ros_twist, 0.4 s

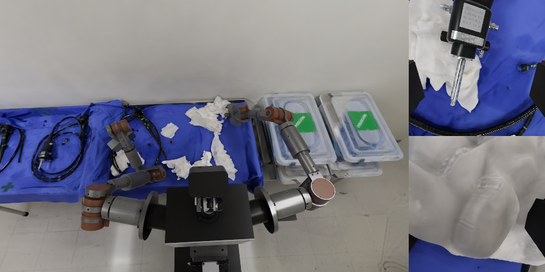R 730 -197 51, 69 25 -68, 65 19 73, 71. L 452 465 144, 24 3 -97, 66 -74 14, 72. Camera -174 22 1321, 49 -3 -87, -5 -100 0

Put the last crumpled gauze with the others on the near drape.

right_twist: {linear: {x: -0.002, y: -0.001, z: 0.007}, angular: {x: 0.06, y: -0.15, z: -0.01}}
right_gripper: {position: 0.072}
left_twist: {linear: {x: 0.000, y: 0.000, z: 0.000}, angular: {x: 0.00, y: 0.00, z: 0.00}}
left_gripper: {position: 0.072}
